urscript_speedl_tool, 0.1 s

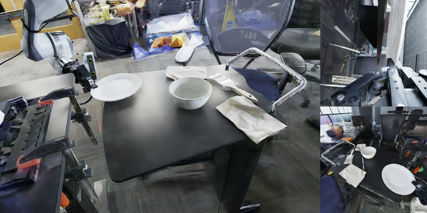R -285 370 616, 71 11 -69, 12 -99 -3, 4. Camera 388, -6 62 78, 100 9 0

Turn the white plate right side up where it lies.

speedl(in_tool([0.000, 0.000, 0.000, 0.00, 0.00, 0.00]), a=5)
rq_move(254)
